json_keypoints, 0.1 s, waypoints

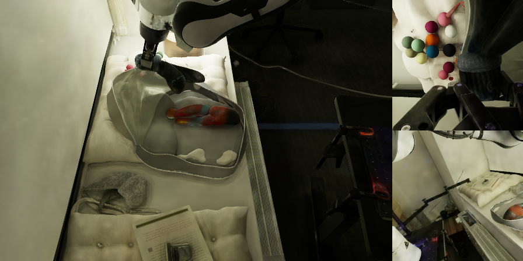R 809 -156 196, 28 -19 -94, 3 98 -19, 45. Camera 582 513 744, 8 -62 -78, -99 -13 0
{"arm": {"points": [776.0, -133.6, 309.2, 808.3, -188.1, 202.3, 810.2, -124.8, 190.1]}}

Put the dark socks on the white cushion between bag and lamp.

{"arm": {"points": [763.7, -127.5, 335.0, 794.2, -160.5, 223.0, 794.6, -135.7, 218.6]}}
